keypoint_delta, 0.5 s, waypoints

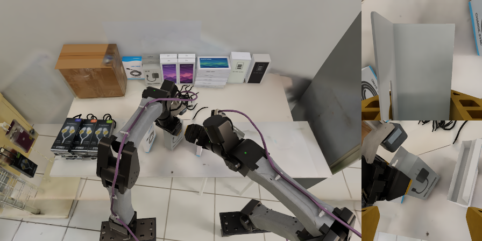R 65 655 363, -35 66 66, 87 50 -3, 79. L -46 752 439, 18 98 8, 81 -10 -58, 37. Camera 895, -1 84 54, 100 1 0

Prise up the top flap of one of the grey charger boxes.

R500500500496498500504502500 L515502492472506543473497497
